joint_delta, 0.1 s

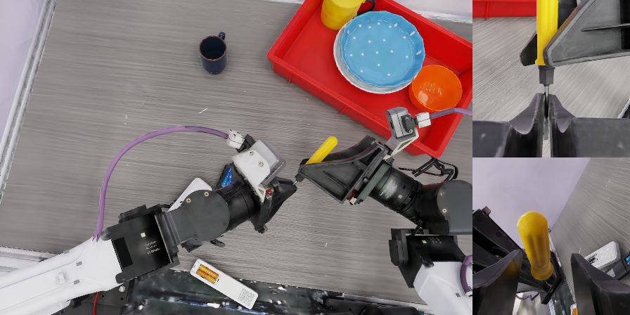R joints 8 71 26 48 -57 63, 264 -106 240, 42 91 2, 45 -19 -88, 44. L joints -60 80 50 15 -6 -23, 228 -77 227, 57 -78 -26, -69 -63 36, 3. Camera 145 1 756, 22 2 -98, 13 -99 0

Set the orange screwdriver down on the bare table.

R500499512505511503499 L500500500500500500497
